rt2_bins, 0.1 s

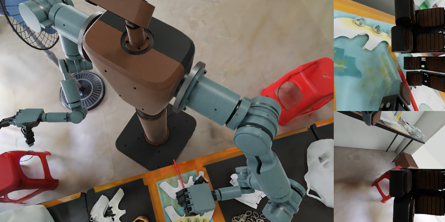R 461 -442 90, 65 24 -72, -24 96 10, 145, tips -79 -43 124, -125 -204 92, -101 -218 86, -14 -82 62, 5 -92 53. L 272 366 18, 30 6 -95, 84 -48 23, 8, tips -70 86 96, -68 104 102, -43 108 97, -12 82 61, 8 92 53. Base. Camera 259 255 1034, -28 -18 -94, -53 85 0

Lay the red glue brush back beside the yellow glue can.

0 128 128 128 128 128 128 1 128 128 128 128 128 128 128 128 128 128 128 128 128 128 128 128 128 134 128 128 128 244 128 128 128 128 128 128 128 128 128 128 128 128 128 128 128 128 128 128
